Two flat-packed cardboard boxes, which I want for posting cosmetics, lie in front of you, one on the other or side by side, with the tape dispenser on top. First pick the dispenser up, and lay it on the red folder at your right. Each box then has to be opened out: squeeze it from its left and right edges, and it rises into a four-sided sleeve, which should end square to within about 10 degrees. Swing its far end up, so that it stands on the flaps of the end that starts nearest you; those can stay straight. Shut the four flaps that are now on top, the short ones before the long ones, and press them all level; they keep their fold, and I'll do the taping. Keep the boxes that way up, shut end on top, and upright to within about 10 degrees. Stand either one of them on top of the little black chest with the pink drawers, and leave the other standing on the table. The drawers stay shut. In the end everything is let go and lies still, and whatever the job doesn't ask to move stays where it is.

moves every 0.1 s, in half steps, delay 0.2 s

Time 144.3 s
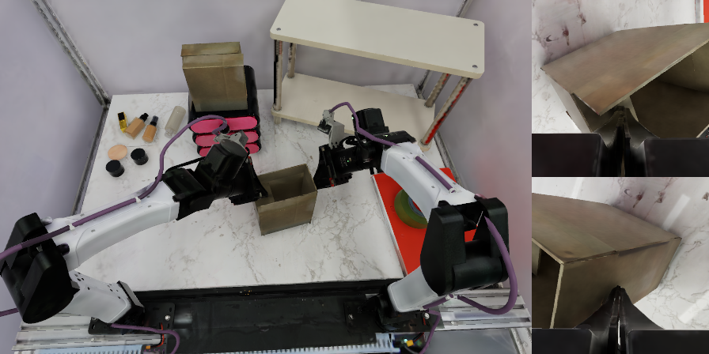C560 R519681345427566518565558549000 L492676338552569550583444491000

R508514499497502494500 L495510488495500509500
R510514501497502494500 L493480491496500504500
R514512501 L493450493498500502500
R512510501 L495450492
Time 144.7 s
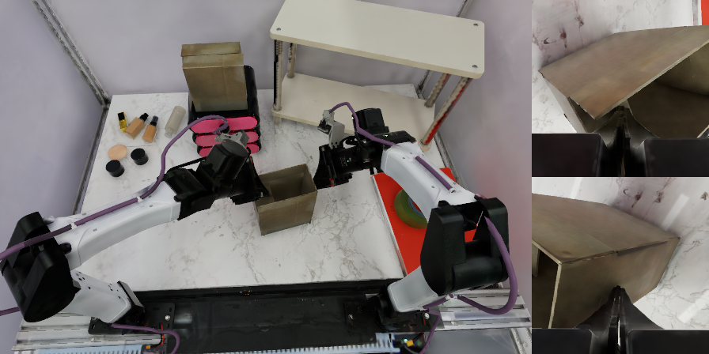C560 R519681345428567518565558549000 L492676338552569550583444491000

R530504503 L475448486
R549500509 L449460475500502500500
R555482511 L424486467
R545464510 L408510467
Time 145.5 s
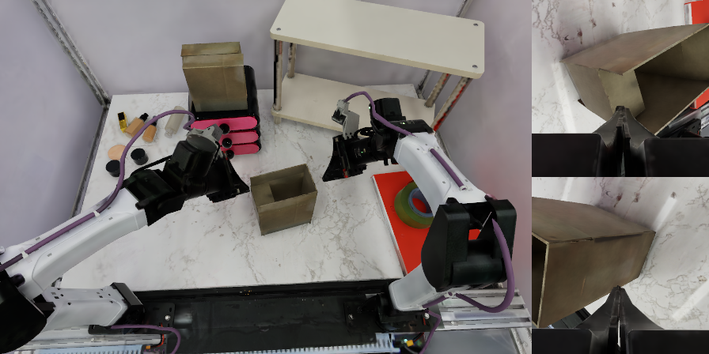C560 R527676349431569522569554548000 L480667336552566554581442492000

R497476488492496505500 L486554485498508504500
R497486488492496505500 L499536494502508500500
R495492488492496505500 L506526499504506498500
R495492490494496505500 L506526497502506498500
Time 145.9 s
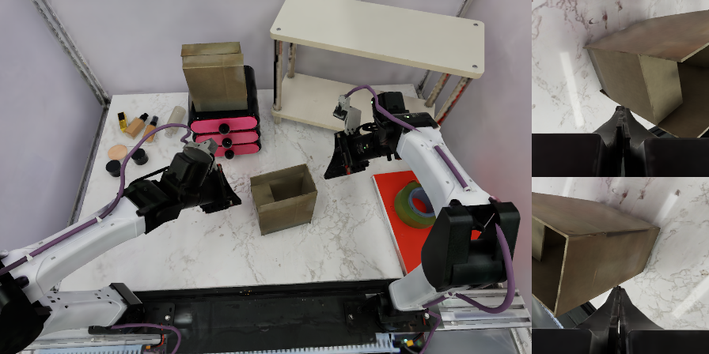C560 R528672348431569520568555548000 L475677333550570551583445494000

R493490493496496504500 L506530495500506500500
R493490495496498504500 L506530495498506500500
R493490495496498504500 L506532495498506502500
R493488495496498504500 L505536493496506502500
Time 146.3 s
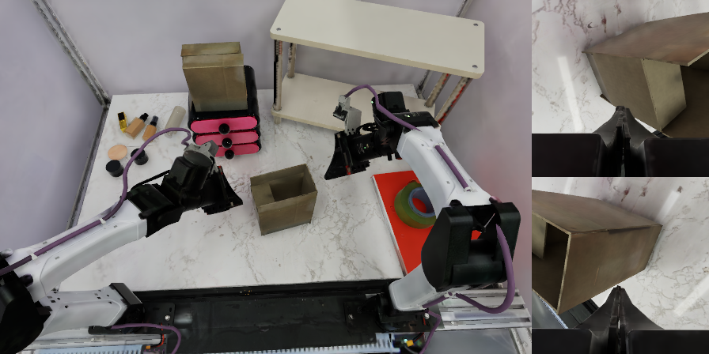C560 R528672348431569519569555548000 L476678334552568552582444492000

R495488494496498504500 L505532491496506502500
R495488494496498504500 L503528490496506502500
R495490494496498504500 L503522490496506502500
R495492494496498504500 L503520490496506502500
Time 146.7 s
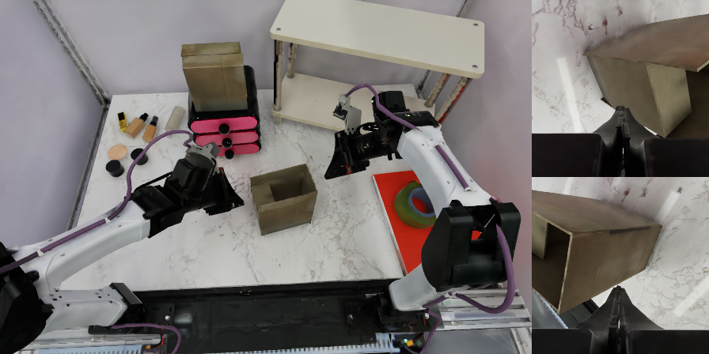C560 R528672348431569520569555548000 L476680335552568552582443492000

R495492494496498504500 L501520488496506504500
R495492494496498504500 L501520488496506504500
R495492494496498504500 L501520488496506504500
R496496496496498504500 L501514490496506502500
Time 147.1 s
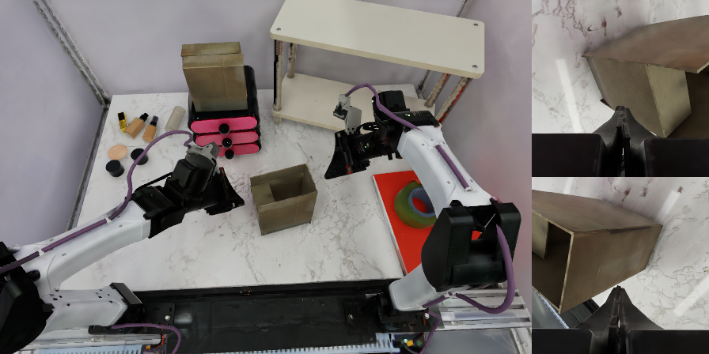C560 R528671348431569519568555548000 L476681335552567552582443492000

R496498496 L501506494
hold
hold
R500504502
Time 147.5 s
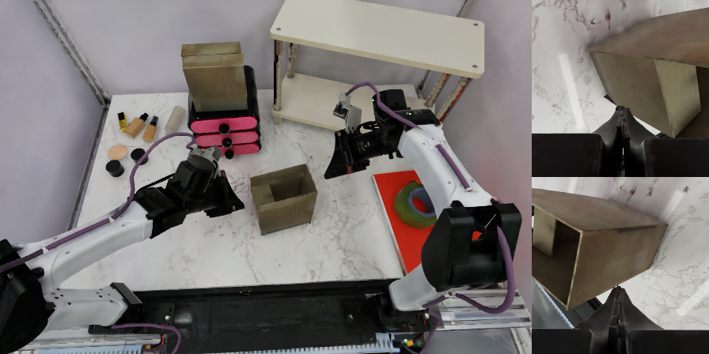C560 R527670347429568518567557548000 L476683334552569550582444491000

R500504502
hold
hold
hold
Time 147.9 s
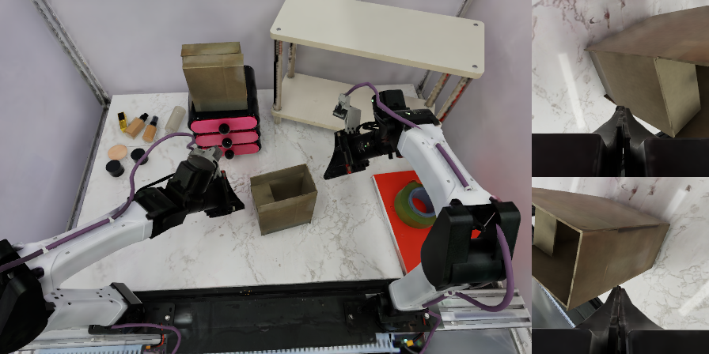C560 R527670347429568517567558547000 L477683333553569550582444490000

hold
R488500497 L515500505
R475500494 L531498509
R463498492 L542496514
R457498488502500502500 L548482521504498496500
R456500486 L539466526507494491500
R460502484500504500500 L531460529509492489500
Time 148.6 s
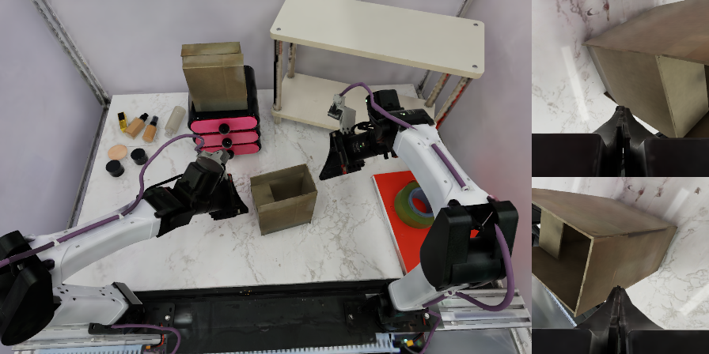C560 R523670346428568516565558548000 L480686332552572546584446489000

R462506484 L520464524509492489500
R467510487502506496500 L516470522507492491500
R471522487502506496500 L514474521507492491500
R471528489501506494500 L512474519505492493500
